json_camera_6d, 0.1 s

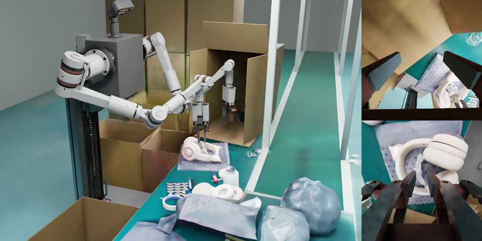R 108 99 2033, 7 94 33, -98 1 18, 23. L 266 -9 2254, 0 94 34, 38 32 -87, 78. Camera 901, 0 -94 -34
{"right": {"position": [0.108, 0.099, 2.033], "rotation": [-0.165, 0.333, -0.928, -0.984, 0.011, 0.179], "gripper": 0.023}, "left": {"position": [0.266, -0.009, 2.254], "rotation": [0.925, -0.126, 0.358, 0.380, 0.316, -0.869], "gripper": 0.078}}

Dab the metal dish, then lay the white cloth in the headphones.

{"right": {"position": [0.107, 0.056, 2.020], "rotation": [-0.166, 0.338, -0.926, -0.982, 0.026, 0.185], "gripper": 0.025}, "left": {"position": [0.266, -0.009, 2.255], "rotation": [0.925, -0.126, 0.358, 0.380, 0.316, -0.870], "gripper": 0.078}}
